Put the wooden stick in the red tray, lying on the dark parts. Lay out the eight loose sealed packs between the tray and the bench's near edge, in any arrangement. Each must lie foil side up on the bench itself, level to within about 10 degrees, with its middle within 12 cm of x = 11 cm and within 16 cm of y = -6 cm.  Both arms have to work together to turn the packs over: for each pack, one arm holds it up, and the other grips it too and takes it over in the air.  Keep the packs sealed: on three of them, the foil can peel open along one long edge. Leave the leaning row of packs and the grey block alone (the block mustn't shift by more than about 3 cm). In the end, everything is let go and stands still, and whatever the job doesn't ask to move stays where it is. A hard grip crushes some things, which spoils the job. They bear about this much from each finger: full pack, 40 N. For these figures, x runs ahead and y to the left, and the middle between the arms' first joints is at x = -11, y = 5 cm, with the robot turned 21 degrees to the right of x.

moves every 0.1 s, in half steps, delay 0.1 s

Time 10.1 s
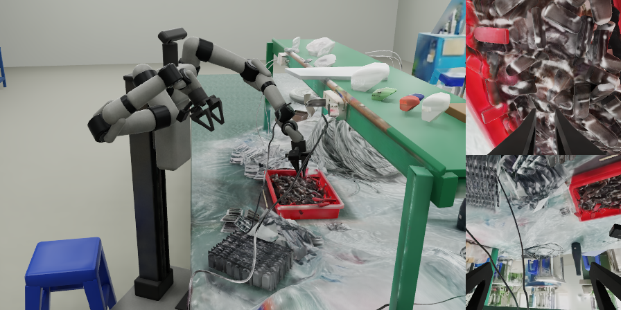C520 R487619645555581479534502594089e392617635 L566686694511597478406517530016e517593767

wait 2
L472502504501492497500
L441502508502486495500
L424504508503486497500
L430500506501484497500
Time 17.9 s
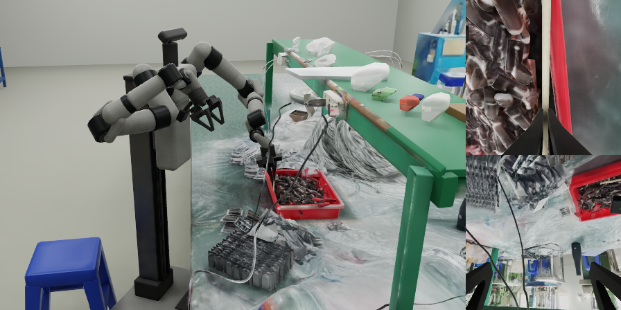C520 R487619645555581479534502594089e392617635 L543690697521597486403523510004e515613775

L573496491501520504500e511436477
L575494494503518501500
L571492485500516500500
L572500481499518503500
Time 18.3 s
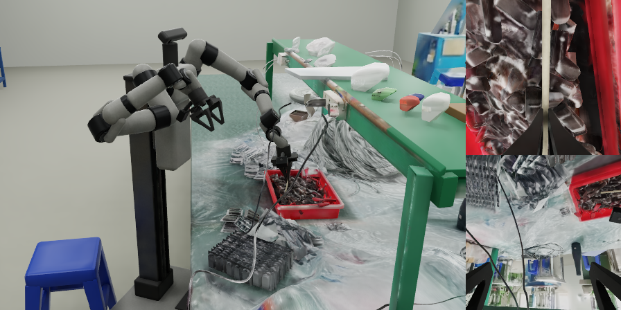C520 R487619645555581479534502594089e392617635 L556691696515598485404518521004e517604771

L547502487498512501500
L540506492500508500500
L544514486498510501500
L548522491
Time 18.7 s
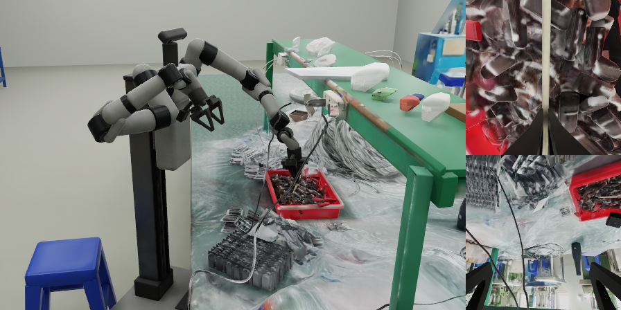C520 R487619645555581479534502594089e392617635 L566694695512598484406517529004e517604767

L538524493
L512522493500502500514
L498508488498502501514
L500494489498502501510
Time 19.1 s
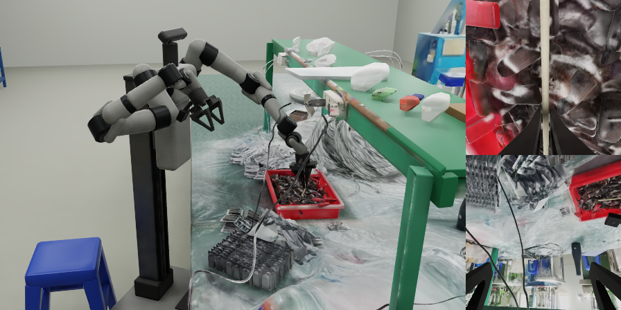C520 R487619645555581479534502594089e392617635 L571698696513598485406517529016e517606763

L501494491
L498494490
L498494488
L500496494
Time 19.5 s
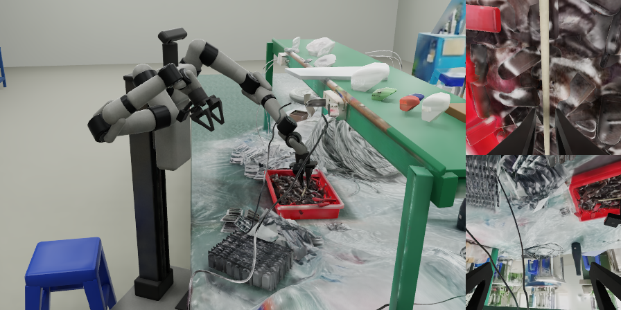C520 R487619645555581479534502594089e392617635 L571698695512598484406517529017e517605764

L484454502
L465412510
L478428510
L510470516502496495500
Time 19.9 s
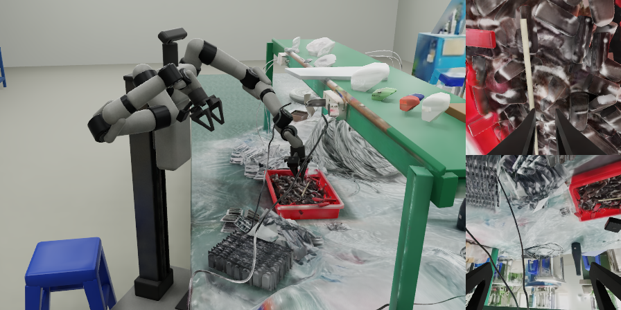C520 R487619645555581479534502594089e392617635 L565685692511598481407517532017e518601767

L513500519503494497500
L504508516
L504506511
L506504511
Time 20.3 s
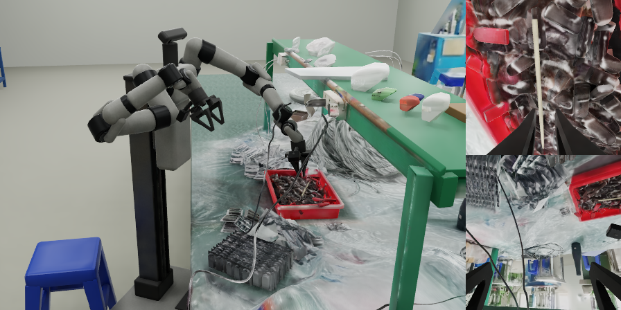C520 R487619645555581479534502594089e392617635 L566685694512598482406517530017e518598768

L503504508
hold
hold
hold
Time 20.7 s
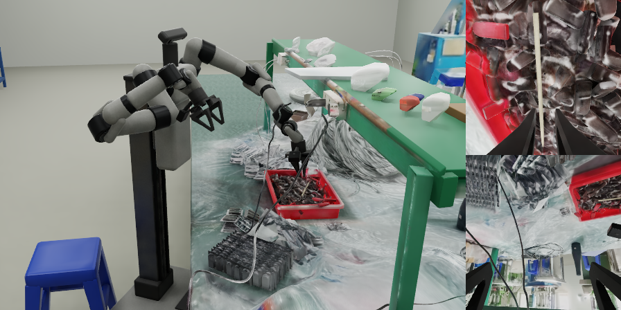C520 R487619645555581479534502594089e393617635 L566686695513598483406518529017e518598768

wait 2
Re500500500
R504500499502502499500e502500499
R508502497506502500500e503500497
R511502496509504501500e507502495
R515500495513506500500e508502493
R519498493515508499500e510502492
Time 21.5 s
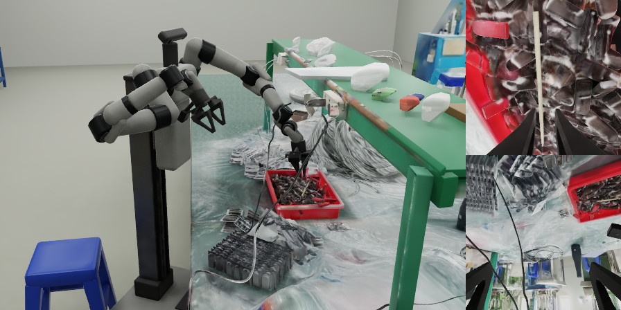C520 R488620644553583482535497594089e394617634 L567686695513598483406518529017e518598768

R523500492518510498500e510502492
R527500492520512497500e512504491
R529500492523512498500e516504490
R531500491523512498500e517502489
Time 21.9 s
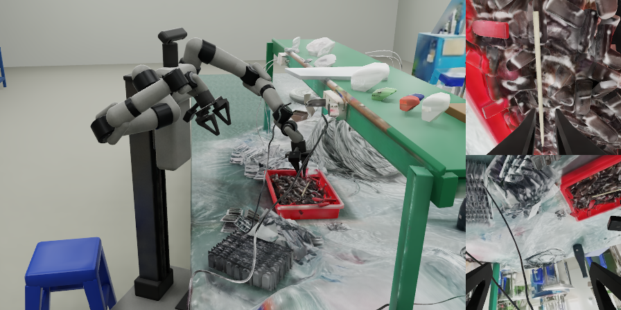C520 R493622643552585490542485590089e396617632 L567686695513598483406518529017e518598768

R535498492525512497500e519502489
R540500492527514499500e521502488
R542500493528516501500e523500487
R542498493528516501500e523500487
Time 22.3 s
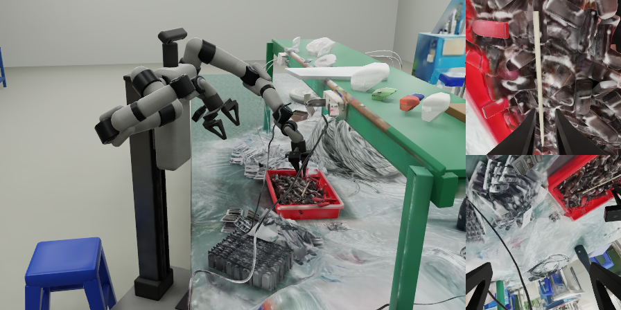C520 R500624643550586502550469581089e401617630 L567686695513598483406518529017e518598768

R545500494530516500500e525500487
R548502498530516500500e525498487
R549504499530516502500e527496486
R549504501529516502500e529496487
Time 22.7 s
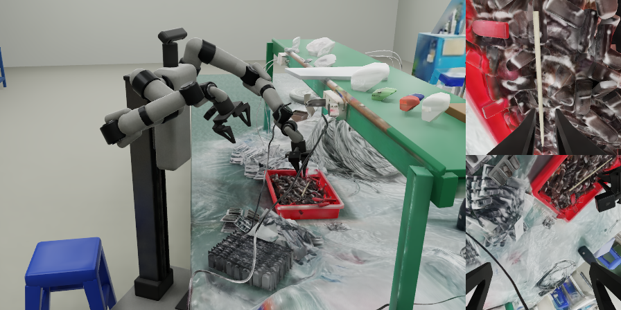C520 R509626643549586516559455567089e406617627 L567686695513598483406518529017e518598768

R550504503529518504500e529496487
R550506510527516505500e532492488
R550508510527516505500e532490488
R550512514526518508500e530490489
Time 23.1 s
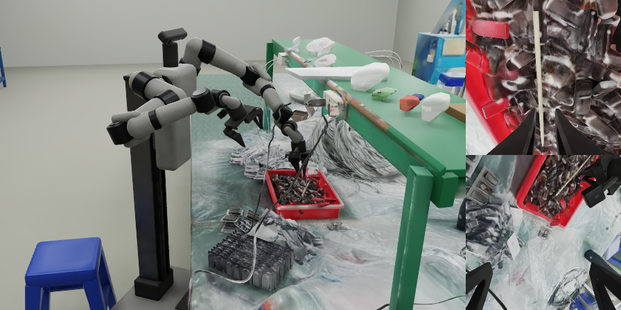C520 R518630645546584528568446550089e412616625 L567686695513598483406518529017e518598768

R547514517524518508500e533488490
R544516522520516510500e531486491
R540520524519516512500e533484492
R537524525517516513500e531482493
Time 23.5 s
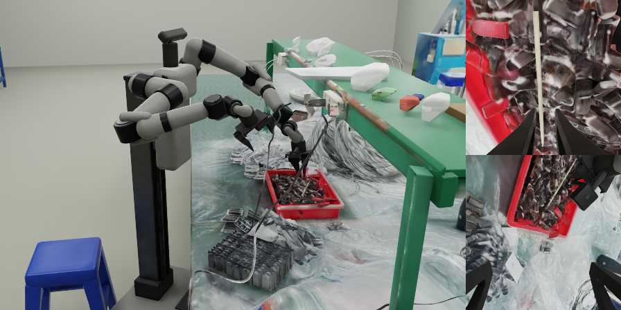C520 R526636651541583537578447532089e418613623 L567686695513598483406518529017e518598768

R534526528516516514500e530482495
R528528530512516515500e528480496
R522532532509514514500e527478499
R515534531505514515500e525476499
